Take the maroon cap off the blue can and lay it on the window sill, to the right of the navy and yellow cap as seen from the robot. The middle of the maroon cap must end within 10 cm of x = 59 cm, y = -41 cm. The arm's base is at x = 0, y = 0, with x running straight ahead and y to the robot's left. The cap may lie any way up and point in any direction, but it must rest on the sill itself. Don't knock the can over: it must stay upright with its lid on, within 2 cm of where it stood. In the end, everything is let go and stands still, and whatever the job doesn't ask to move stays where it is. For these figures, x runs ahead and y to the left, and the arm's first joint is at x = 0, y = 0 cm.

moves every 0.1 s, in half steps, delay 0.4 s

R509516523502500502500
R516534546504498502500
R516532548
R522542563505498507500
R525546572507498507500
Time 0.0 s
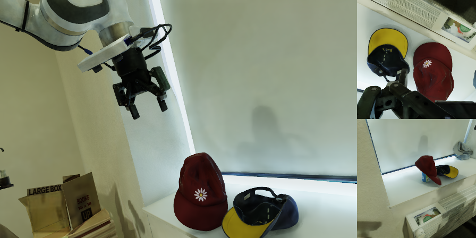C499 R489496379509597521413498549088e395424283

R531544576509498509500
R536546583511496509500
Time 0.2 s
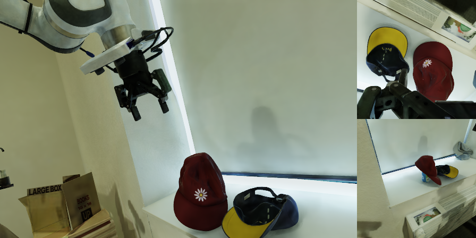C499 R489498381509597521412498548088e396423284

R540546588511496509500
R542546586511496509500
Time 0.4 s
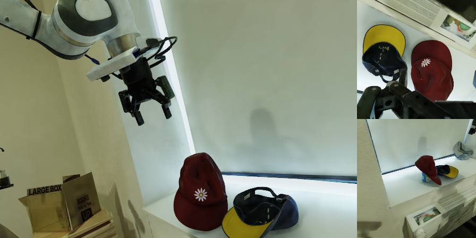C499 R490502385508597522412496548088e399422287

R542546588511496509500
R544548588511496509500
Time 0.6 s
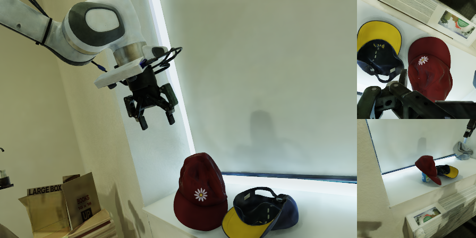C499 R491505390506597524412494548088e403420291

R542546586511496507500
R544548588509496507500
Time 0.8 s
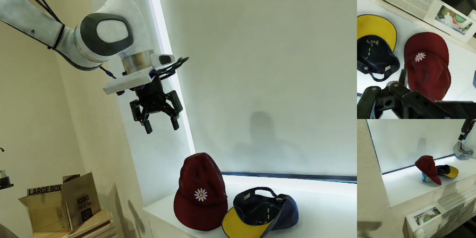C499 R493509395503596526412490547088e407419296

R544550588509496507500
R542550588509496507500
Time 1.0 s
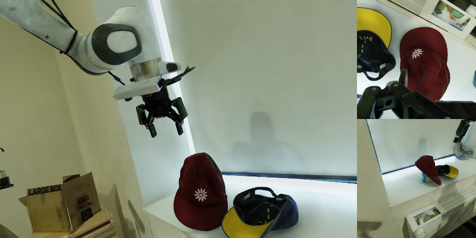C499 R494513401501596529412487546088e411419302

R541548580509496505500
R538542569508496503500
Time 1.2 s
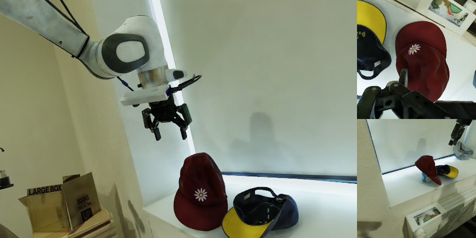C499 R496517406498595531412483545088e415418307

R533534559506496501500
R528526550506498501500
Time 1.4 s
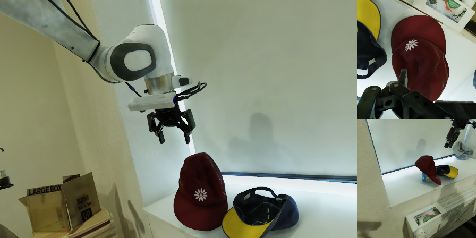C499 R498521412496594533413480544088e419419313

R525516541
R520512535
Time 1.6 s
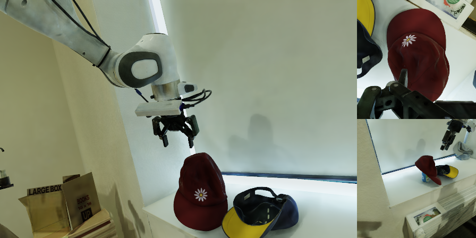C499 R500525417493594534413478543088e422420319

R518510530
R515510528
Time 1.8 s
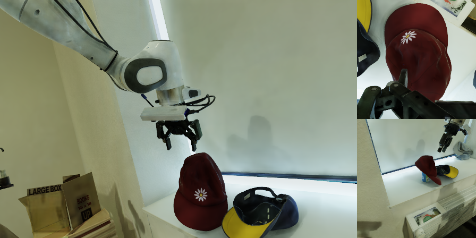C499 R501528420492593535412477543088e425421324

R513512526
R513512526
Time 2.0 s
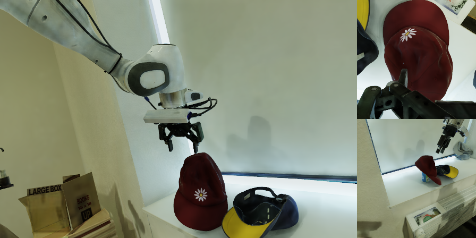C499 R502530422492593535413476542088e426422327

R513510526
R511506524
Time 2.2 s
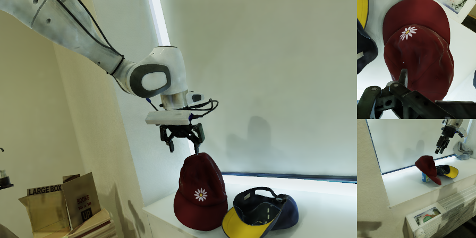C499 R503531424492593535413476542088e427422328

R510502519
R510498517
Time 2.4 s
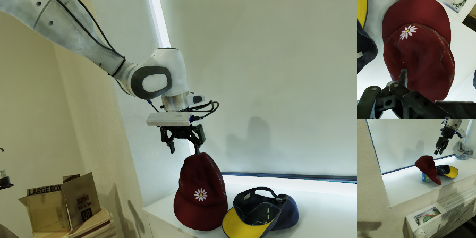C499 R503532425492593535413476542088e427423329

R508496515
R508494515
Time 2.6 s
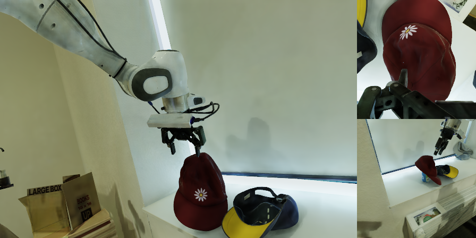C499 R503533425492593535413476542088e428423330

R508494513
R507496511
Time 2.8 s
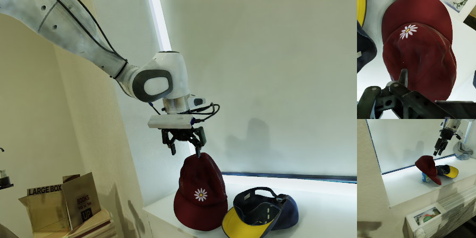C499 R503534426492593535413476542088e428423331

R505498507
R503500504
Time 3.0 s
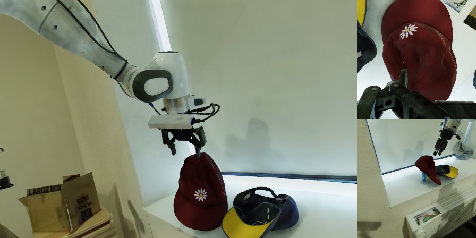C499 R503534426492593535413476542088e428423331

hold
hold
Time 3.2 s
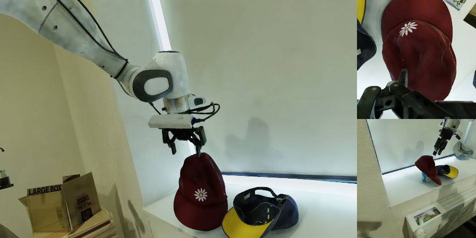C499 R504533427492593536412476542088e428423331

hold
hold
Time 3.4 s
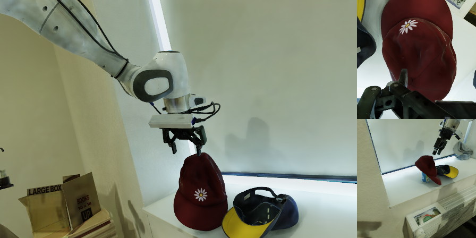C499 R504533427492593537412476542088e428424332

hold
R495522505502502500482
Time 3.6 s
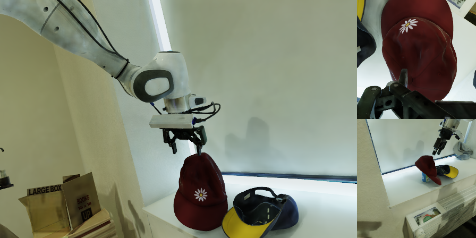C499 R504533428492593537412476542088e428424332

R493544511502502500482
R493544509500502500485
R491552509498502500495
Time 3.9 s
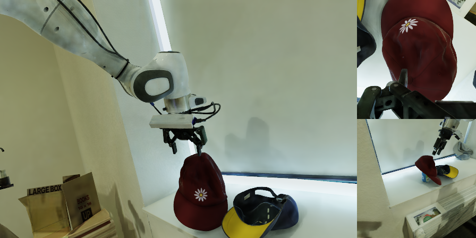C499 R504533428492593537412476542088e428424332

R493548507
R493544509
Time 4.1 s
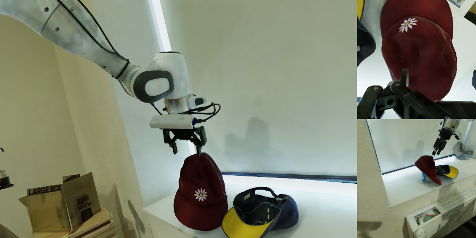C499 R504534429493592538412476542080e429424333

R493538507
R495530505
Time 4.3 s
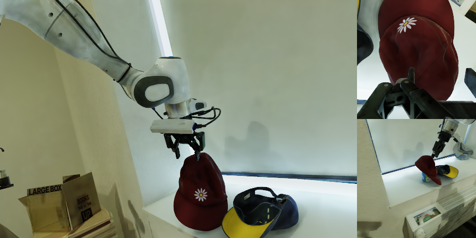C499 R504538430493592538413476542070e429425335

R496520503
R498516504
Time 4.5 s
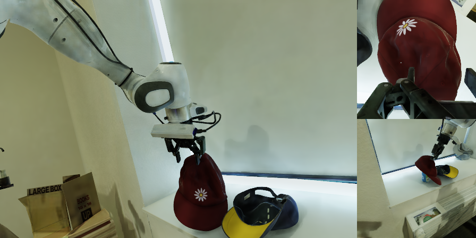C499 R503541431493592538413476543070e430426337

R497514506
R497516506
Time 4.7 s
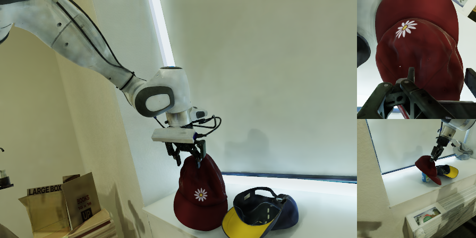C499 R503544431493592538413476543070e431427338

R499518508
R499516506
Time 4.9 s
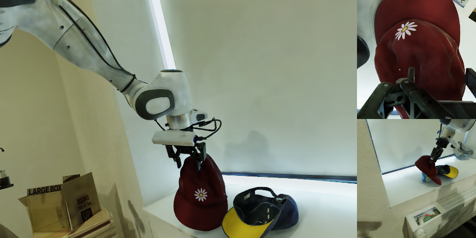C499 R503546432493592537413476543070e431427339

R501510504500500500492
R501504504500500500492
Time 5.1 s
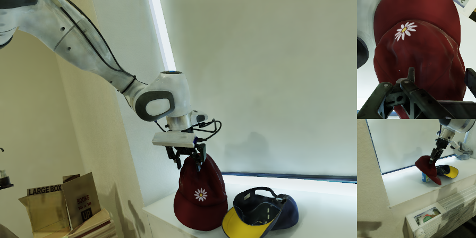C499 R503547432493592538413476543070e432427340

R502500502500500498493
hold
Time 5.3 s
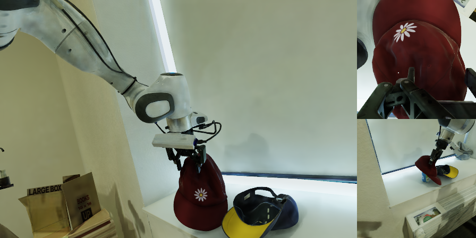C499 R502548433493592538413476543070e432428341

hold
hold
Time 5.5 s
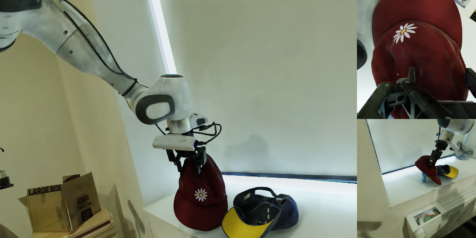C499 R502549433493592537413476543065e432428341

hold
hold
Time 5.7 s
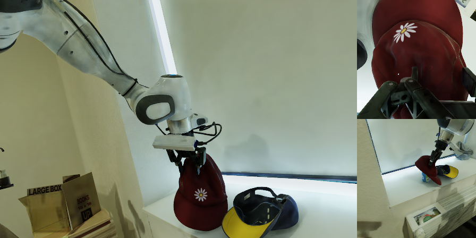C499 R502549433493592537413476543062e432428342

hold
hold
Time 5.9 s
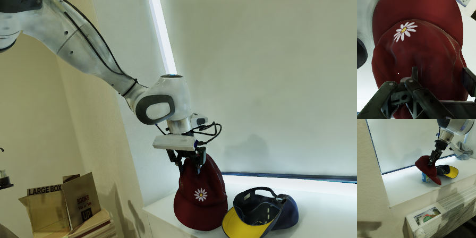C499 R503549433493592538413476543061e432428342

R498500498500500500460
R498500498500500500460
R498500498500500500460
R498500498500500500460
R498500498500500502460
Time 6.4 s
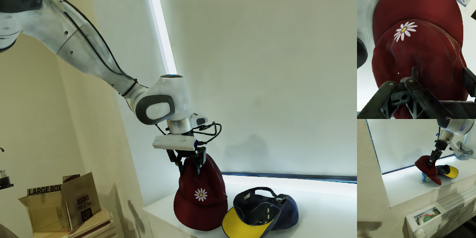C499 R503549433494592538413476543060e432428342

R498500498500500502460
R498500498500500502460
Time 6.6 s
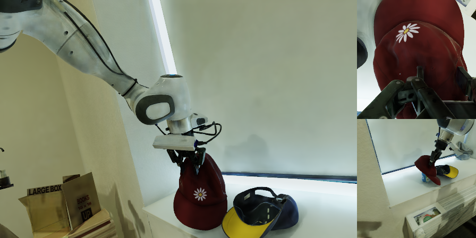C499 R503549433494592538413477543048e432428342

R498500498500500502460
hold
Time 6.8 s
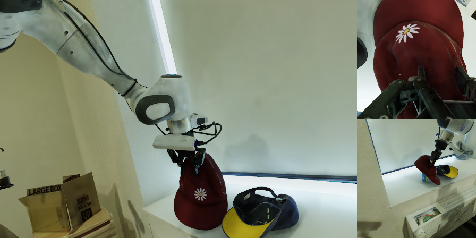C499 R503549433494592538413477543045e432428342

hold
hold
